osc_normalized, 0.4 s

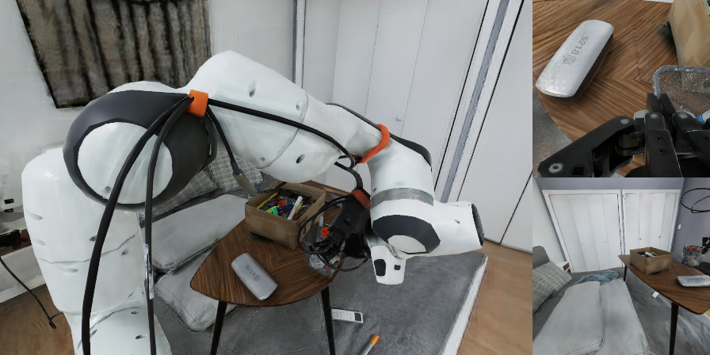R 421 -124 129, 6 81 -58, 99 3 15, 5. Camera -73 -339 590, 72 53 -44, 58 -81 -3

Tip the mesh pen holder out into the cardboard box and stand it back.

[0.000, -0.002, -0.008, -0.007, -0.009, -0.004, 1.00]
